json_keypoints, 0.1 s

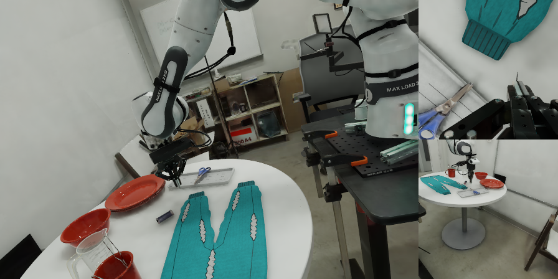R 682 -89 57, -1 -2 -100, 85 53 -2, 1. Camera 346 679 439, 21 -93 -30, -95 -11 -30
{"arm": {"points": [683.9, -86.4, 176.6, 673.5, -94.5, 56.9, 691.3, -83.3, 56.4]}}

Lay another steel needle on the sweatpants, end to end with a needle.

{"arm": {"points": [658.6, -50.1, 189.6, 648.8, -53.0, 69.6, 668.3, -46.6, 69.6]}}
